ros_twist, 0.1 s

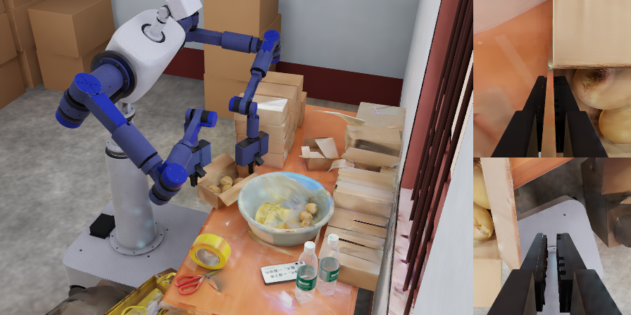R 249 -144 130, 0 0 -100, -38 -92 0, 6. L 397 82 69, -1 0 -100, -42 -91 0, 3. Camera 923 -1533 1293, -28 78 -56, 94 34 0

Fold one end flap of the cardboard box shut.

right_twist: {linear: {x: -0.003, y: 0.008, z: 0.001}, angular: {x: 0.00, y: 0.01, z: -0.07}}
right_gripper: {position: 0.005}
left_twist: {linear: {x: 0.008, y: 0.005, z: 0.001}, angular: {x: 0.00, y: 0.00, z: -0.12}}
left_gripper: {position: 0.000}
